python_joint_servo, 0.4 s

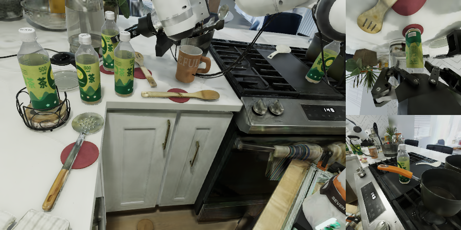R joints 3 35 8 -84 78 170 -88, 863 123 136, 78 36 -52, -41 91 2, 86. Camera 210 625 461, 44 -64 -63, -74 -66 15
arm.servo_j([0.061, 0.618, 0.147, -1.468, 1.354, 2.965, -1.539])
arm.gripper.move(0.086)

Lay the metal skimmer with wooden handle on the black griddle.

arm.servo_j([0.035, 0.290, 0.101, -1.733, 1.193, 2.749, -1.211])
arm.gripper.move(0.050)
